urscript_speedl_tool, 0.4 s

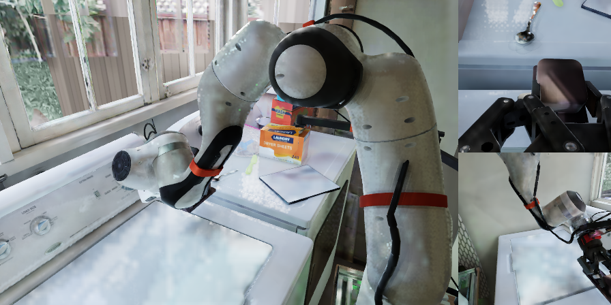R -95 529 826, 42 59 69, 85 1 -53, 50. Camera 606, 0 44 90, 100 0 0

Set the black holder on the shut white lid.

speedl(in_tool([-0.064, -0.047, -0.090, 0.01, 0.00, -0.01]), a=5)
rq_move(226)
